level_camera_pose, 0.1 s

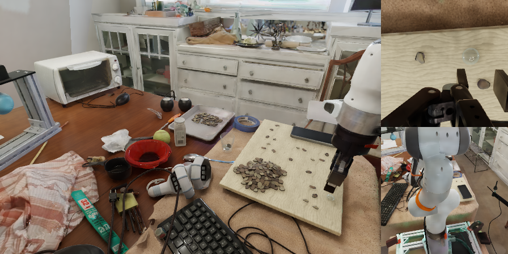R 353 412 413, -3 100 0, -60 -2 -80, 31. Camera 501, 0 51 86, 100 0 0
R588603353497600500440498420031

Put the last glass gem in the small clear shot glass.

R591607353500600500440500420031
